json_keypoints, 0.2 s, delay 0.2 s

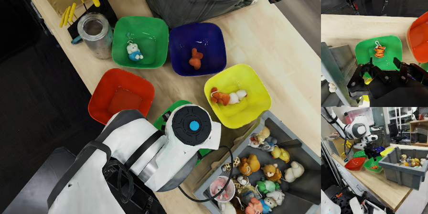R 466 -47 119, 0 0 -100, 33 94 0, 77. Camera 394 -31 863, 15 11 -98, 58 -82 0
{"arm": {"points": [466.7, -47.8, 239.2, 450.1, -93.3, 119.1, 482.7, -1.6, 119.3]}}

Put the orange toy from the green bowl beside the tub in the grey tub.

{"arm": {"points": [465.4, -49.4, 193.0, 449.2, -94.7, 72.9, 481.3, -3.4, 73.1]}}
